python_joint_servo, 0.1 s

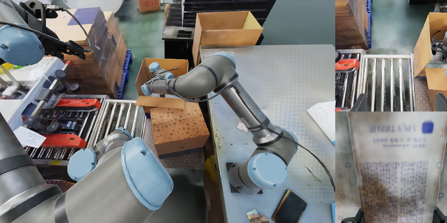R joints -44 -152 -65 -62 84 -38, 636 72 184, -1 -18 -98, 100 -9 0, 77. L joints -46 -53 -110 -85 71 41, 372 404 759, 50 0 -87, -1 -100 -1, 87. Camera -106 -8 1102, 54 5 -84, 3 -100 -4
right.servo_j([-0.769, -2.661, -1.130, -1.090, 1.458, -0.672])
right.gripper.move(0.077)
left.servo_j([-0.796, -0.918, -1.922, -1.490, 1.243, 0.718])
left.gripper.move(0.087)

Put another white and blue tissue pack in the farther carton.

right.servo_j([-0.769, -2.692, -1.126, -1.063, 1.458, -0.670])
right.gripper.move(0.040)
